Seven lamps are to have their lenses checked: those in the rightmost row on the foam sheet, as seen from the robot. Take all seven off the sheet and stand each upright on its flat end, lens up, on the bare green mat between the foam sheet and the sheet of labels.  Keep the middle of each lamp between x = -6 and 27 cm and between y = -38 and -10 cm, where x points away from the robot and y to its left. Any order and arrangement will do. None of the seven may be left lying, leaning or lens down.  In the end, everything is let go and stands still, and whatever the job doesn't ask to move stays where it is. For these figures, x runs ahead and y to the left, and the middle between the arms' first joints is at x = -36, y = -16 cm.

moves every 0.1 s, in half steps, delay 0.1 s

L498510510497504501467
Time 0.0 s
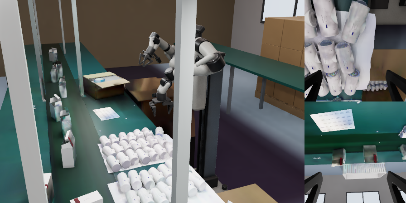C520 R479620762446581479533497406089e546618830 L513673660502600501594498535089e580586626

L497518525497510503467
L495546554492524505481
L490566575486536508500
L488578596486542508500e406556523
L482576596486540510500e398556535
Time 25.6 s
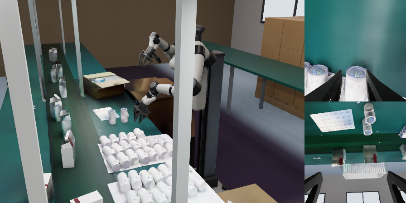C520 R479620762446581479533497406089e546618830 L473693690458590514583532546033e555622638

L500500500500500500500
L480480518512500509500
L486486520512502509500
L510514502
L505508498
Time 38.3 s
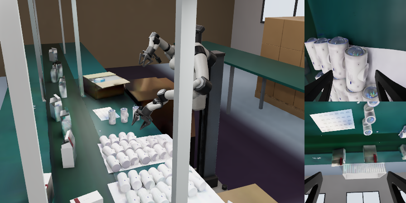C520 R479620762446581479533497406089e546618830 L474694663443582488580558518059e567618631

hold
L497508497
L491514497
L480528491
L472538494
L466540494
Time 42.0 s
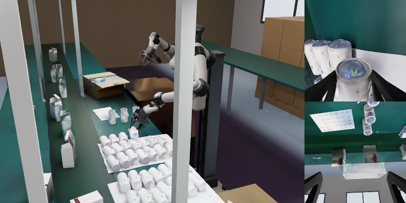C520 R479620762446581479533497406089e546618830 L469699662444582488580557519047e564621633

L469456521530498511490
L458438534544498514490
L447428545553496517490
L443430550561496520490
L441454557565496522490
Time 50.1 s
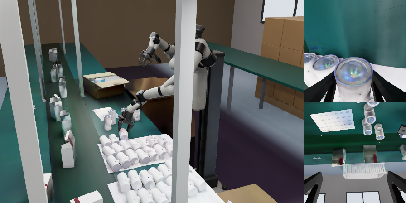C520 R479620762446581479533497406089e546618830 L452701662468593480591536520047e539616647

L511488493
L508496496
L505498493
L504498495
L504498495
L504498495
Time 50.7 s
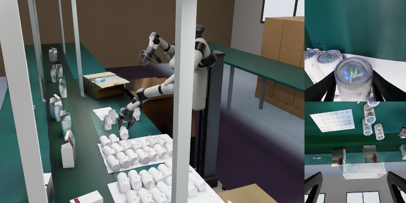C520 R479620762446581479533497406089e546618830 L453700662469593480591535521047e540614646

L504498495
hold
hold
hold
hold
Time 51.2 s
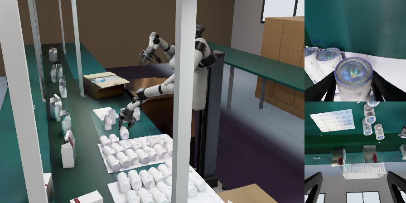C520 R479620762446581479533497406089e546618830 L454700661469593479591535521047e541614645

hold
L497498508506500500490
L497494514514500503490
L493488531531500507490
L488484545545502510490
L487480553555502512490
L489480558564500513490
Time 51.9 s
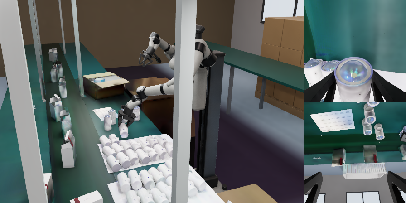C520 R479620762446581479533497406089e546618830 L451695670464593508590532531047e545616641

L492482563565500513490
L491484565565500513490
L492486569567502514490
L489486571567502514490
L490496567566500511490
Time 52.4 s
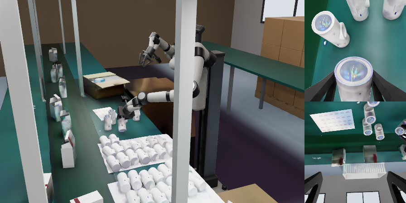C520 R479620762446581479533497406089e546618830 L448689687454567558587520545047e553628641

L491496578568500512490
L490496586567502514490
L488498579564502513490
L487510564550500510490
L489516553536500507490
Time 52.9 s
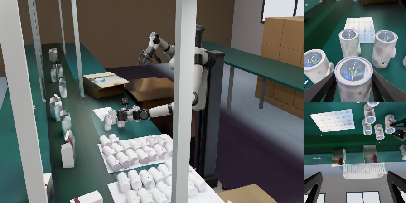C520 R479620762446581479533497406089e546618830 L446690704450524583586502551047e553643652

L491522537520500503490
L489520519509500503490
L492510510
L496506505
L499506502
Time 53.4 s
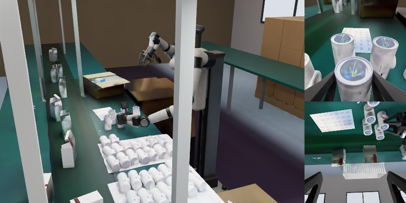C520 R479620762446581479533497406089e546618830 L444693709451516586587499550047e550648660

L498504499
L498504499
L498504499
L498504499
L498504499
hold
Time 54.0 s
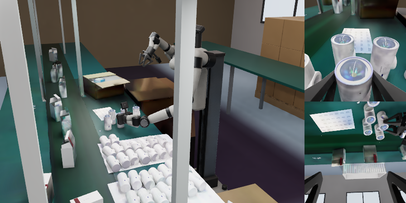C520 R479620762446581479533497406089e546618830 L444693709451515586587499550047e549648661

hold
hold
L500502500500498500520
L500502500500498500520
L502502501500500500515
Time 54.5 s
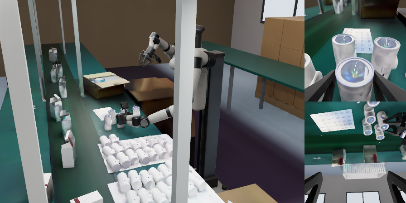C520 R479620762446581479533497406089e546618830 L444694708450515585586499551064e549648661

hold
hold
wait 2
L505492491498500499500
L510488484494500500500
L521478461486498497500
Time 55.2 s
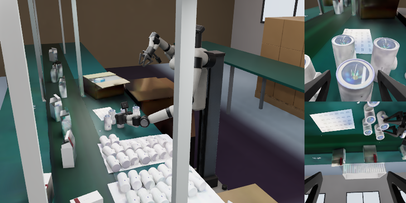C520 R479620762446581479533497406089e546618830 L445692708450515585586501550065e551647657

L530470443479496494500
L526466424466496494500
L523472421457496490500
L509488429443494488500
L497498433434492489500
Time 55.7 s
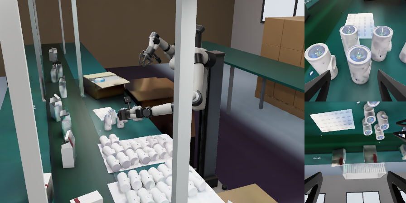C520 R479620762446581479533497406089e546618830 L450687693450545574585510552065e558636643

L489500436429494489495
L487496442429494489495
L484496439429492489495
L482494440429494489500
L478500439431494490500
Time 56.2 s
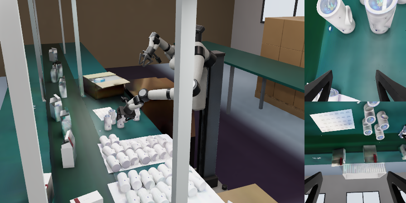C520 R479620762446581479533497406089e546618830 L449689676455585527585531543059e550620639

L474506433431494490500
L478518426438494488500
L479520430446496491500
L484516451462496493500
L490508471476498495500
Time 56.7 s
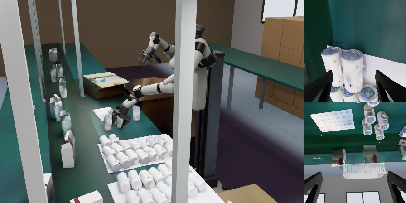C520 R479620762446581479533497406089e546618830 L444695658463591479586542528059e538613646

L493500491490500498500
hold
hold
hold
hold
hold
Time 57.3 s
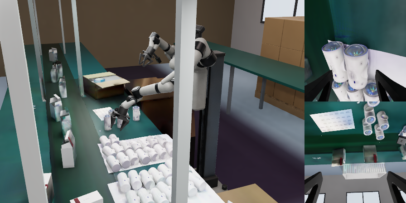C520 R479620762446581479533497406089e546618830 L443695657463590475587543526059e536613649

hold
hold
L502504501499496504500
L502506501497494508500
L497516503496492511500
L495528507498492512500
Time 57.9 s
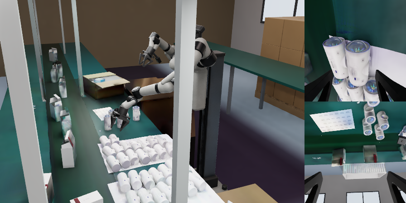C520 R479620762446581479533497406089e546618830 L443695655461587471584547528059e536615650

L488538504499494508500
L483538487500496504500
L481536489
L482532498
L485526501
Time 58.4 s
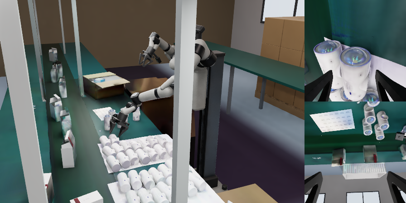C520 R479620762446581479533497406089e546618830 L440705653460586469581549531059e534621654

L487520501
L489512500
L493506502
L494502504
L495500502
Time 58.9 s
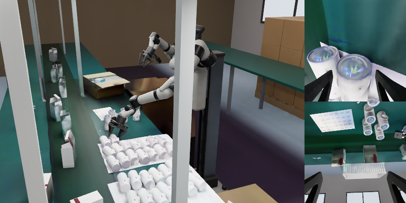C520 R479620762446581479533497406089e546618830 L439707653460586469581549531059e533623657

L495500502499500502474
L495500502499500502474
L495500502501500503487
L497498501501500503488
L497500501499502502488
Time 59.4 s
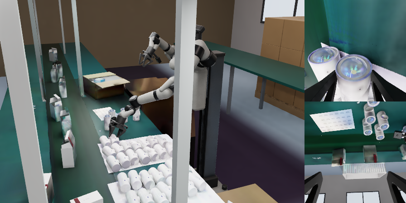C520 R479620762446581479533497406089e546618830 L439708653459586469581550531047e533623657

L501492503
L505484504
L511466506
L517450495
L512454490
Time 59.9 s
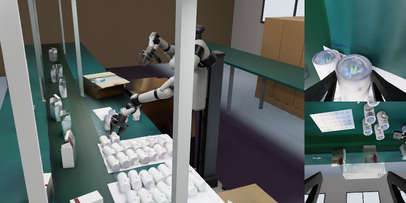C520 R479620762446581479533497406089e546618830 L440703656458586470581551530047e534622655

L510468491
L509486493
L507494494
L505496493
L504498495
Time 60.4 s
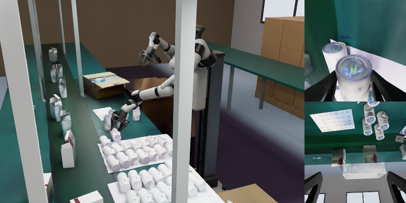C520 R479620762446581479533497406089e546618830 L441699656457585470581551530047e535619652

L502498494
L502498494
L501498496
L501498496
hold
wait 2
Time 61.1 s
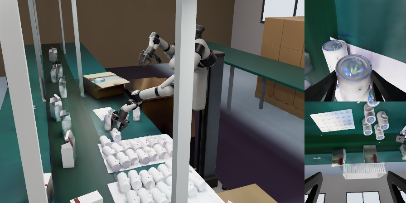C520 R479620762446581479533497406089e546618830 L441699655458585469581551530047e537619650

hold
L509496512508500503490
L517494523513500505490
L538490546524500509490
L556482563536498513490
L570480581547498517490
L578480584553498519490
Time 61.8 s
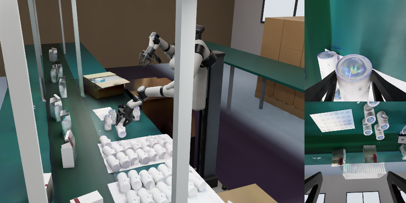C520 R479620762446581479533497406089e546618830 L451693671449586493576549543047e548622643

L571486586556498521490
L559492583561500520490
L538496578563500521490
L524498573564498523490
L516498572568498525490
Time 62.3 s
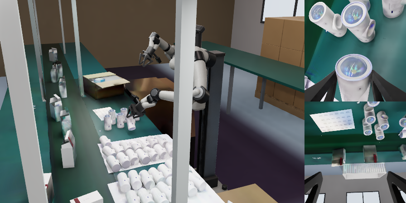C520 R479620762446581479533497406089e546618830 L462688693434566536568533566047e568635639

L517498576570500524490
L513502569566498522490
L511508564563498521490
L505510562551500519490
L498518551538498512490
